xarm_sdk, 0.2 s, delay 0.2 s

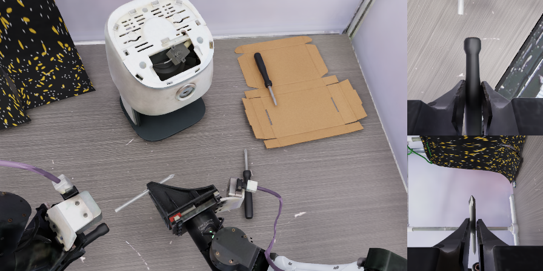R 248 37 200, 86 52 -2, -3 1 -100, 6. L 145 163 209, 42 -56 -72, -80 -60 0, 20. Camera -2 2 866, 47 -7 -88, -3 -100 7
right.set_servo_cartesian([247.8, 36.9, 200.2, -91.4, 1.5, -59.0])
right.set_gripper_position(56)
left.set_servo_cartesian([145.4, 162.9, 209.3, 179.9, -44.3, -53.1])
left.set_gripper_position(189)

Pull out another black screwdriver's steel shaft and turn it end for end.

right.set_servo_cartesian([246.1, 27.7, 199.2, -91.2, 0.8, -60.2])
right.set_gripper_position(0)
left.set_servo_cartesian([137.6, 166.5, 198.8, 177.9, -42.1, -52.7])
left.set_gripper_position(0)
